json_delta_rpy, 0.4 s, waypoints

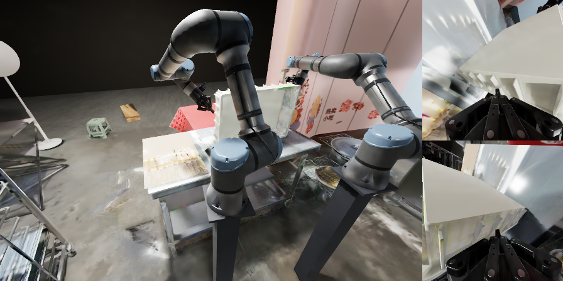R 700 -377 282, -44 51 -74, 53 -52 -67, 0. L 575 241 284, -30 -66 -69, -35 -60 72, 0. Camera -411 431 671, 84 -15 -51, -18 -98 0

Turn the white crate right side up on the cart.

{"right": {"position": {"x": 2.7, "y": 5.6, "z": -0.6}, "rotation": {"roll": -0.1, "pitch": 2.1, "yaw": 0.0}}, "left": {"position": {"x": 2.5, "y": -4.3, "z": -0.5}, "rotation": {"roll": -0.6, "pitch": 2.2, "yaw": 0.0}}}
